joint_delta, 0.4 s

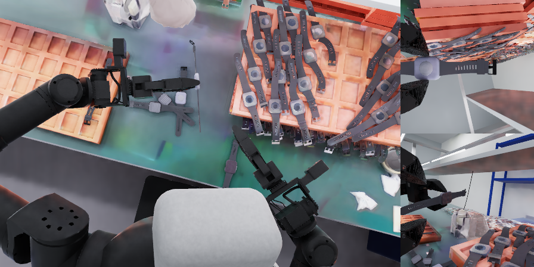R joints 33 -1 -10 -140 -102 53 -15, 328 -27 297, 68 73 -10, 3 -16 -99, 55. L joints -41 72 -62 -104 130 30 -28, 428 106 291, 34 -94 -7, -20 -14 97, 38. Camera 156 24 1122, 17 4 -98, 24 -97 0

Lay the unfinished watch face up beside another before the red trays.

R444491628570467412480499 L487482491540663582563462
